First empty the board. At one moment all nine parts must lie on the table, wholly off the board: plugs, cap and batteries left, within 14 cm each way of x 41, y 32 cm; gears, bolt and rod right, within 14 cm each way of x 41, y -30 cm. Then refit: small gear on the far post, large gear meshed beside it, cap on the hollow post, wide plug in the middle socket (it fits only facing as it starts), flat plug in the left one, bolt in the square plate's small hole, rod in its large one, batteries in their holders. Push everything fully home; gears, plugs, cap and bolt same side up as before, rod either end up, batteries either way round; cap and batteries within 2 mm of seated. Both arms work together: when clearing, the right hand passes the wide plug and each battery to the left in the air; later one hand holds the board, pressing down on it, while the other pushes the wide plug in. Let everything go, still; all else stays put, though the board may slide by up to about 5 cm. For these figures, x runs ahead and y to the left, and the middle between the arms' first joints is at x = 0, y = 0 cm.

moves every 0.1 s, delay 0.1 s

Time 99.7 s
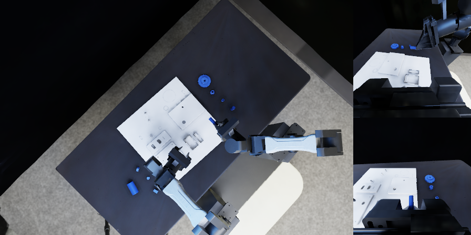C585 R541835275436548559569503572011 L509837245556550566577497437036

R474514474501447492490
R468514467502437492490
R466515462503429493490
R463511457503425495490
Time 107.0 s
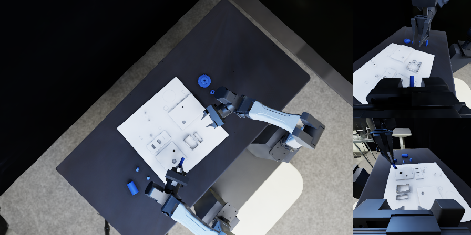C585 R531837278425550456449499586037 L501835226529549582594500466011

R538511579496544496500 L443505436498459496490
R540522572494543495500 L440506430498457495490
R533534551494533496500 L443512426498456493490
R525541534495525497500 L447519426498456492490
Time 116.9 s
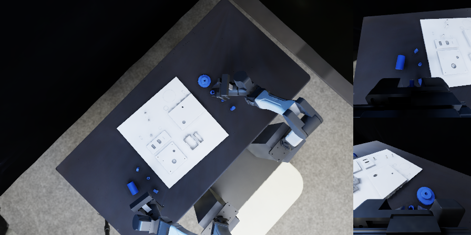C585 R542855314414551508510501600037 L473845193466579551581497559012

L534491553503493504490
L533491554503491504490
L535491557503490503490
L536491560504488503490
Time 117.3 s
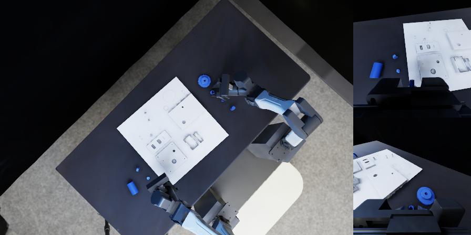C585 R542855314414551508510501600037 L488845213466578552582498557012

L538490563505487504490
L539491564505486504490
L540493564505486504490
L537490568506486505490
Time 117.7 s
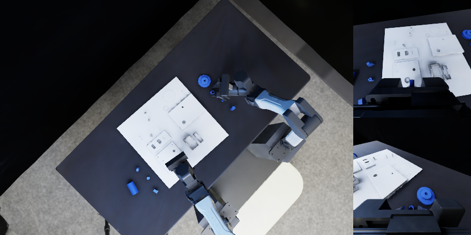C585 R542855314414551508510501600037 L507847234464578551582501557012

L533483568509486506490
L531483566511486506490
L522491552510488505490
L515499541509489504490
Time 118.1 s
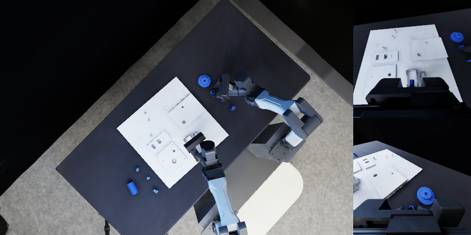C585 R542855314414551508510501600037 L522848252457575551579503561012

L503502526508491503490
L497502519507493503490
L494496515506495502490
L495496510504497501490
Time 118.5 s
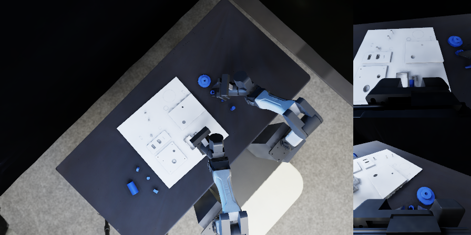C585 R542855314414551508510501600037 L524852257452572551575503567011

L497495509503498501490
L497494509503499501490
L497493509503499501490
L497494509503499501490
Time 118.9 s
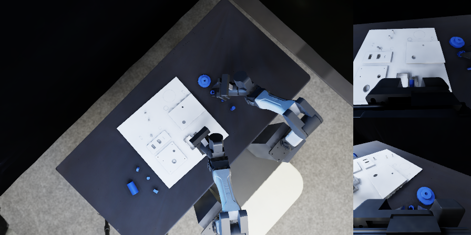C585 R542855314414551508510501600037 L523852256452572550574503567011

L498493509503499501490
L498493508503500500490
L499493507503500500490
L499494505
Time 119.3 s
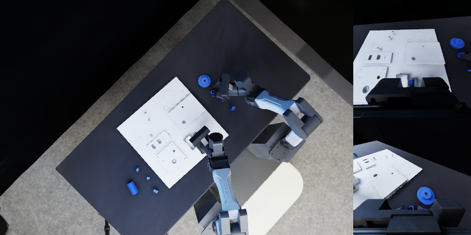C585 R542855314414551508510501600037 L523851258451571551574502568011

L499497503
L500498501
hold
hold
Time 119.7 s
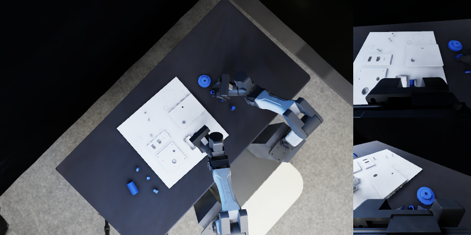C585 R542855314414551508510501600037 L523851259451570552574502568011

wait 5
L501500501
hold
L502501502
L504501502500499500490
L504501502
L503501502
L502501501
L501502500
L501502500
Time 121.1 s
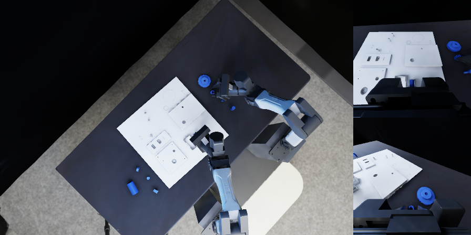C585 R542855314414551508510501600037 L523850259451570552573501568011

L501502500
hold
hold
L500502499
hold
